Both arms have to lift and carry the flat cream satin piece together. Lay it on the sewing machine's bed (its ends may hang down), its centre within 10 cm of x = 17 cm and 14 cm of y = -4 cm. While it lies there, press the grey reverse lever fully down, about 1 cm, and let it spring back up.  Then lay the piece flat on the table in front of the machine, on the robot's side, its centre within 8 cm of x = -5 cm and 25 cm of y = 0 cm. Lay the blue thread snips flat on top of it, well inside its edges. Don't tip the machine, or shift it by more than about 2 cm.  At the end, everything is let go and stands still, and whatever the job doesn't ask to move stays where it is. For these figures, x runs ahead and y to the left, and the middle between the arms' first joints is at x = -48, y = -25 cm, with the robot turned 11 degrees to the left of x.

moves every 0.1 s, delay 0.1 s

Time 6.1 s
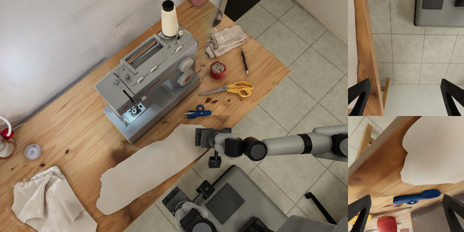C573 R536729302487590542401488496089e634677283 L510708232502600497570497428089e504619159

hold
hold
hold
L494502500500501500500
L487505500501502501500
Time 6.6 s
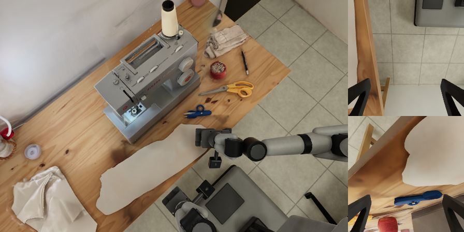C573 R536729302488590542401489496089e634677283 L510708232502600497569497428089e504619159

R500500500500500500489 L473510500502504502489
R500500500500500500489 L462513498502505502489
R500500500500500500483e499491507 L449518496503506502483e502496497
R500501500500500500489e499490508 L443521496504508503489e500500499
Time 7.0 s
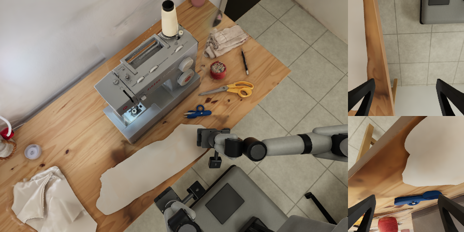C573 R536729301488590542401488496073e634677284 L497714233501600502562501422073e504619158

R500500503500499500482 L437521497504508504482
R501500503500500500488 L438520501505509503489
R501501500500500500482 L440524497504509502483
R500501499500500500489 L446526499504510502489
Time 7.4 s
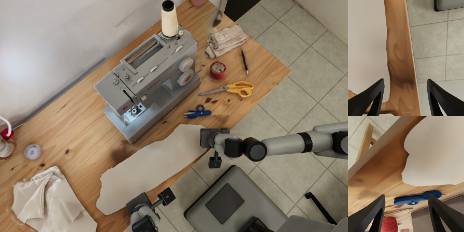C573 R536729302488590542401489496049e633675285 L470721231497600508552508415050e503622159

R500500500500500500486e498490508 L454522501503508502486
R500500499500500500493e498489509 L462519501503507501493
R500499502500500500493 L476514503503506500493
L484511502502503500500
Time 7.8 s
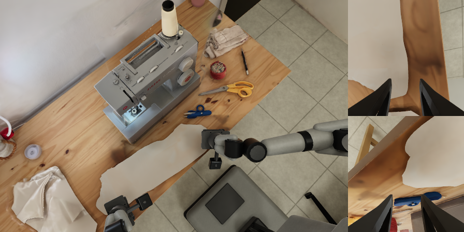C573 R536729301488590542401489495034e633673287 L455727231495599512544513411035e501629163

L495507503
L499503503
L500501503
L500501502
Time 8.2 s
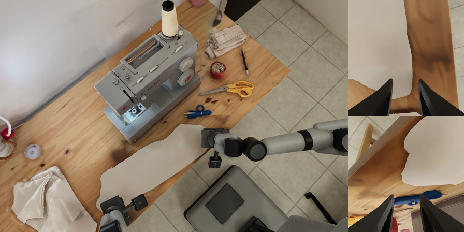C573 R536729302488590542401488496032e633673287 L452729231495599513543513411033e501631165

hold
hold
hold
hold
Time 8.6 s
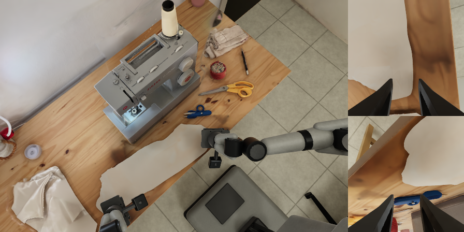C573 R536729302488590542401488496032e633672287 L452729232495599513542514410033e501632165

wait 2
R500504500 L499505499
R499509500 L499511499
R498515500 L499519498
R497518498 L500523499
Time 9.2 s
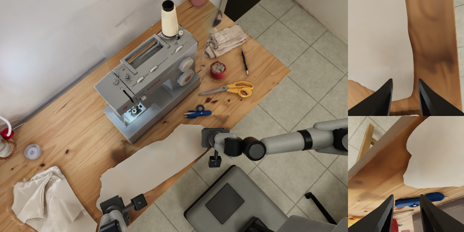C573 R536731303488590542401489496032e633672287 L451732231495599513542514411033e500633166

R497517497 L501520500
R498514498e495501500 L502515501
R497508499e495498502 L501509502
R497503500 L500505501
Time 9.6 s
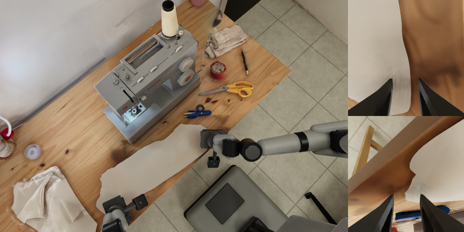C573 R537739302489590542401490496032e632674286 L451739231495599513542514410033e500638168

R495499501501500501467 L500503501500501500468
R497499500500500501467 L500501500500501500468
R497499500500500501482 L500500500500500500482
R498499500500500501489 L501500500500500500491
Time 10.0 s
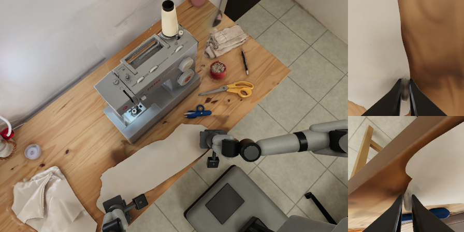C573 R536739303488590542401489496011e631674286 L451740231495599513542514410010e500639168

R498499499500500501489 L501501499500500500491
R498499499500500500489 L501500500500500500491
R498499499
hold
R498499499
R499499499
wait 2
R500498500501500499490 L500497500498500503491
R499495499502500497490 L500494500497500505491
R499489500504500494490 L503489501494501509491
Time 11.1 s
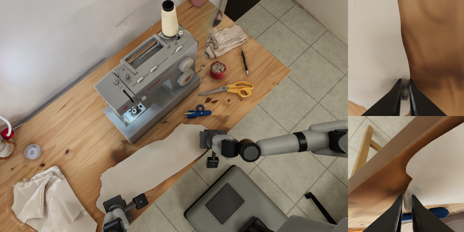C573 R536738303489590543401490496011e630674286 L451740231493599512542514410010e500638168

R497483499506500492490 L503482501492501513491
R496480500507500491490 L503477504491501515491
R495479500507499491490e479484510 L503475505490501516491
R494475500507499490490e477479513 L504473505490500516491
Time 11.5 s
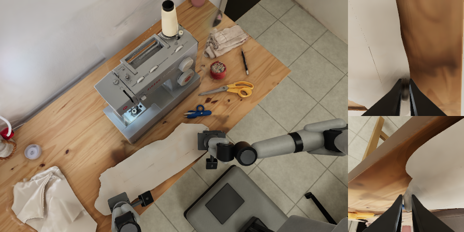C573 R536733302500587549400503496011e625671288 L452734231474597500540511409010e501633167

R493471502507500490490 L505470507491501515491
R491463503506500492490 L502460508492501515491
R490451509508499492490 L503453511492500514491
R485442516509500494490e459418507 L501448513493500514491
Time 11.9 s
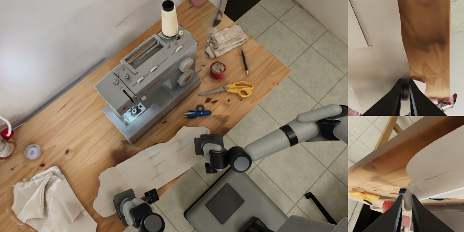C573 R535724299513583555402519495011e612653294 L454722231456589486538505408010e501628168

R485443513509499494490 L499446513493500514491
R484450514506499496490 L496450514495499510491
R484455517504499497490 L494454516497499507491
R483467526502498498490 L488464519499498504491
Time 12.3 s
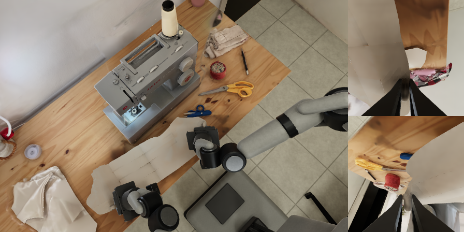C573 R529704303518577562404526495011e600628295 L454704235443579477539501408010e501621171

R479475531502498500490 L485473522500497502491
R476488534501497500490e486484492 L482486524501496501491
R475497533500496500490e480488489 L482495523500496500491
R473497533501496500490 L485501523500496499491
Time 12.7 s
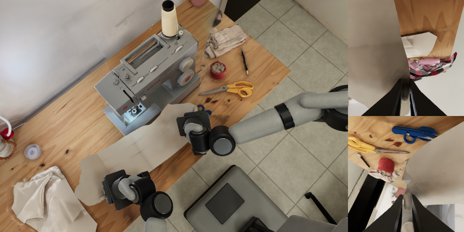C573 R520697315516576563404527492011e595622293 L447694243441577475542503409010e501620177

R474499531500497500490 L486503523500496499491e500506530
R477503526499497501490 L488509519500497498491e500506527
R482508522499497500490 L487511517501498497491
R488512516498498501490e486505491 L487520513506499493491
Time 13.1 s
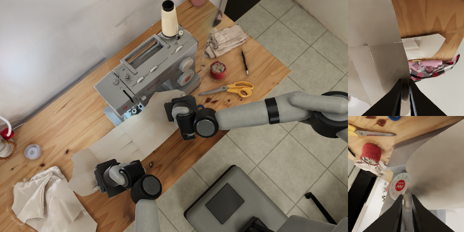C573 R510696326513576564405527487011e588622289 L441697250444578472547502412010e500624186

R492512512498499503490e490503493 L488532506509499490491
R496513508497499503490 L493549496510499486491
R497513506497499503490 L496554496511499484491
R500517504495499505490 L499550500512500484491
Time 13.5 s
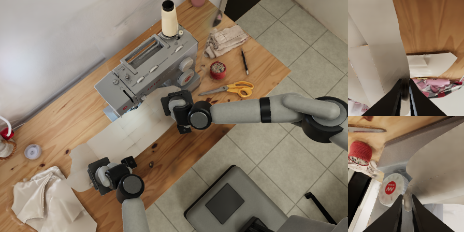C573 R507700332509577563404524485011e585624287 L436708253456588483549507413010e500631188

R500517502493499507490 L502547502512500484491
R503517504492501509490 L508544506512500484491
R505518504491501511490 L512542509512501484491
R505521503489501512490 L514536511512501486491
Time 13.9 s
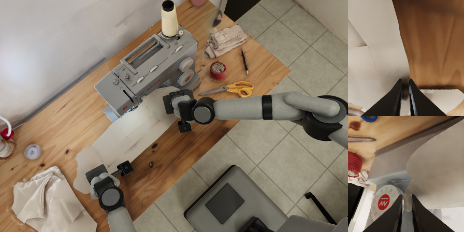C573 R506706333500583556402512482011e588627289 L435725253476597498552511415010e500640189

R507520504489501511490 L513531510510500487491
R508518506491501510490 L509523507508500490491
R506517504492501509490 L508517507506500493491
R504513502494501506490 L506511507504500496491
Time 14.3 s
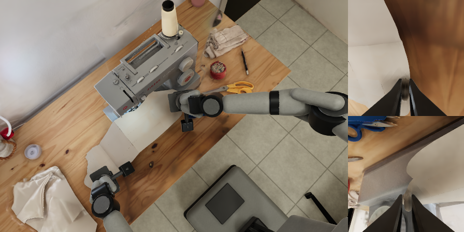C573 R507713333487588545402495481011e593630293 L439736255492599510553513417010e501647192

R504508501496501504490 L504507505502500498491
R503504501497501502490 L502503503
R503502503
R503501503
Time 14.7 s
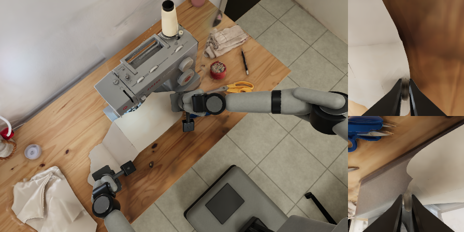C573 R507716333482590541402489482011e595632294 L440738257494599513554514417010e502649194

R503501502
R503501502
R503501502
R503501503
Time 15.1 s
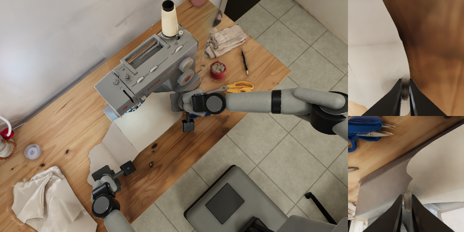C573 R507716333482590540402489482011e595632294 L440738257494599513554514417010e502649194

R502500502
hold
hold
hold
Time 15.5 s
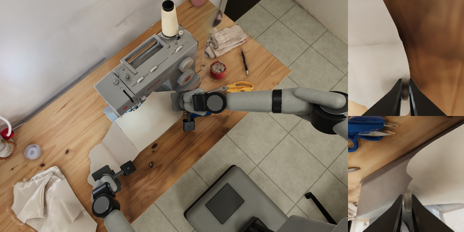C573 R508716333483590540402489483011e595632294 L440738257494599513554514417010e502649194

hold
R500500500500500500522 L500500500500500500524
R500500500500500500522 L500500500500500500524
R500500500500500500518 L500500500500500500519
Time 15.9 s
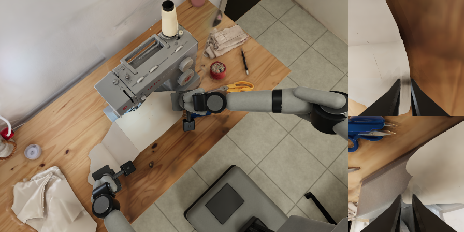C573 R508716333483590540402489483021e595632294 L440738257494599513554514417021e502649194

hold
hold
hold
hold
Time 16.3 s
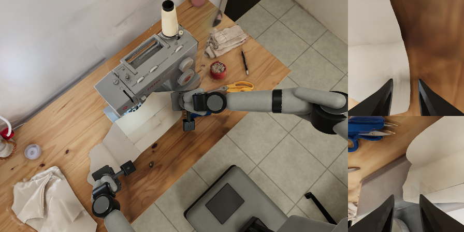C573 R508716333483590540402489483031e596632294 L440738257494599513554514417032e502649194

R500496500501499500500 L500498500
R501493499501498500500 L500495500
R501485497502496500500 L500491499
R499477495503493500500 L500487499
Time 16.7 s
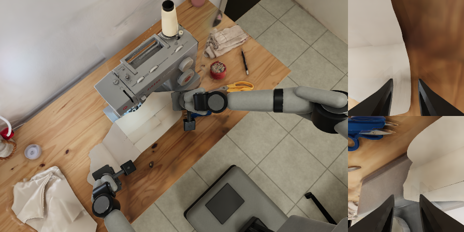C573 R508715333482590540402488481031e596631294 L441738258495599514553515417032e501648194

R492470492504491499495 L497488496
R485466491505489499495 L496487497
R477465486506487499491 L498492498
R472465484506487500494 L499496498
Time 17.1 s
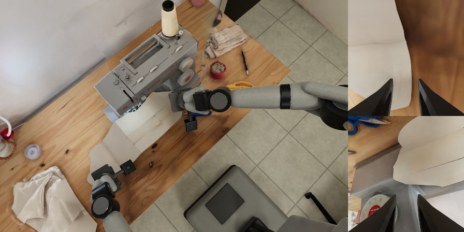C573 R504702330476588542406490467024e597624294 L441734258495599514553515417032e501647192

R467465481506486500490 L499498497
R466464481506486500493 L499498498
R467462483506486500491 L499498498
R467463483506486500495 L499498497
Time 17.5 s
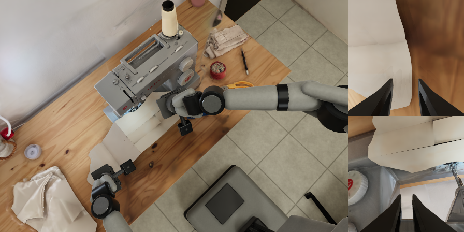C573 R492689322469585542414494449011e591619291 L441734258495599514554515417032e501647191

R469466484506487500495e483492489 L499498498
R471469484506488500500e483494489 L499498499
R480479488504492500495
R487487491503494499500
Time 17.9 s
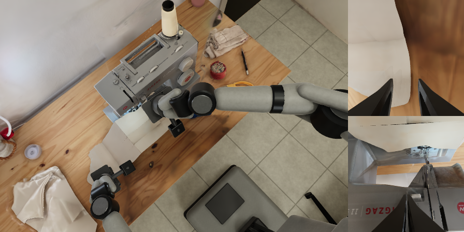C573 R483678318463582543422497437001e586616288 L440734257494599513554514417032e501646191

R493493495502497500500
R496495498
R497497499
R498498499
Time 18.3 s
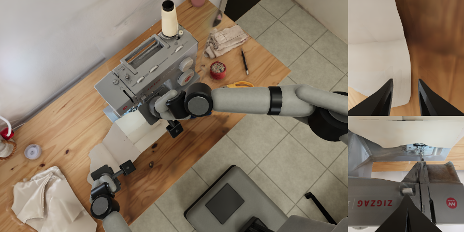C573 R481676316462582543424499434000e585615287 L441734257495599513554514417032e501646191

R498498500
R498498500
hold
hold
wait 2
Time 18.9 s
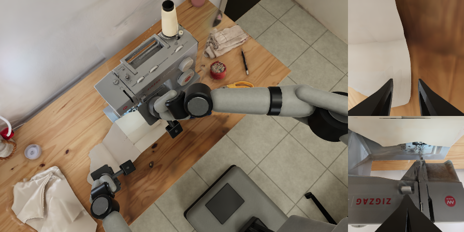C573 R480676316461582543425499434000e584615286 L441734257495599513554514417032e501646191

hold
R497503503
R495505507
R493510509
R493516509
R496519504
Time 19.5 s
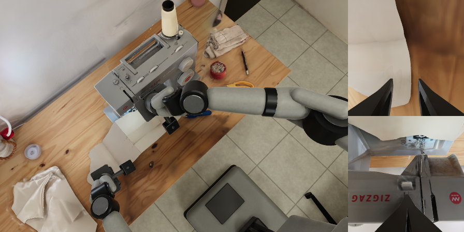C573 R478676320461580544424499434000e581616284 L441734257495599513554514417032e501646191

R498517498
R500514498
R501512499
R502511500
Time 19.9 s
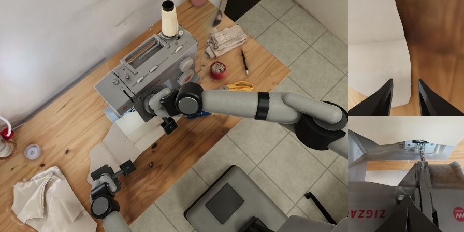C573 R476681320461581544425499434000e578618283 L441734257495599513554514417032e501646191

R502511501
R502511501
R502510501
R502509501
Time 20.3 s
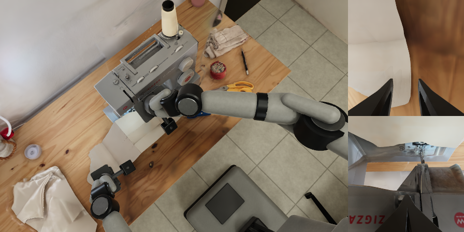C573 R476683320461581543425499434000e578619283 L441734257495599513554514417032e501646191

R502508501
R502507501
R502506501
R502506501
R502506501
R502506501
R502506501
R502506501
R502506501
R502506501
R502506501
R502506501
R502506501
R502506501
R502506501
R502507501
R503507500
R504508500
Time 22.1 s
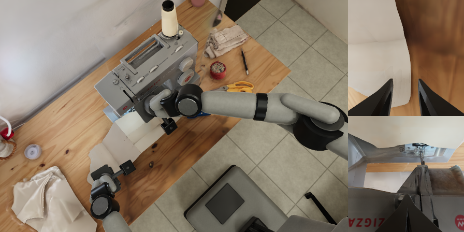C573 R476683320461581543425499434000e578620283 L441734257495599513554514417032e501646191

R504507501
R505507502
R504507501
R504507501
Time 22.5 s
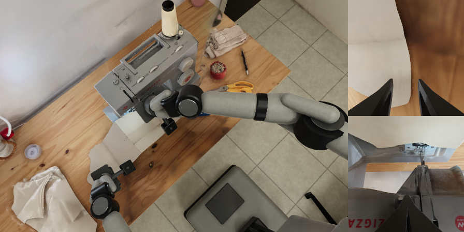C573 R476684320460581544425499434000e579620283 L441734257495599513554514417032e501646191

R504507501
R504507501
R504507501
R504506501
R503505501
R503504500
R502504500
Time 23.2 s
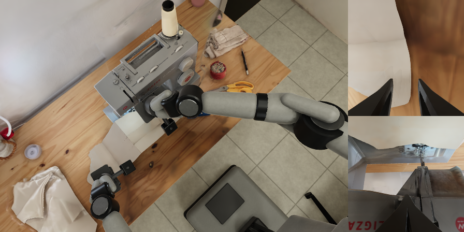C573 R476684320460581543425498434000e579620283 L441734257495599513554514417032e501646191

R502504501
R502503500
R502503500
R502503500
R502503500
R502503500
R502503500
R502503501
R502501500
R502499500
R502493500
R501487500
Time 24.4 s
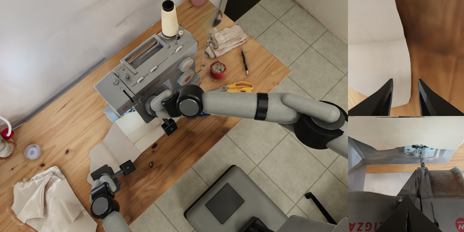C573 R477684320460581543425498434000e579620284 L441734257495599513554514417032e501646191

R504482499
R507479498
R514485498502502503514
R520491500502504504506
